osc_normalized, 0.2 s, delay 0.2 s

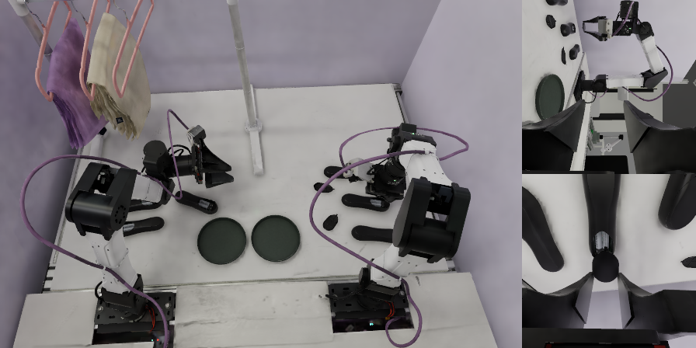R 269 -405 73, 5 9 -100, 98 -19 3, 33. L 312 51 167, 8 -100 1, 0 1 100, 55. Camera -166 -26 967, 50 -1 -86, -5 -100 -1

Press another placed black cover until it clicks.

[0.001, -0.002, -0.010, 0.000, 0.000, 0.000, 0.47, 0.000, 0.000, 0.000, 0.000, 0.000, 0.000, -0.29]
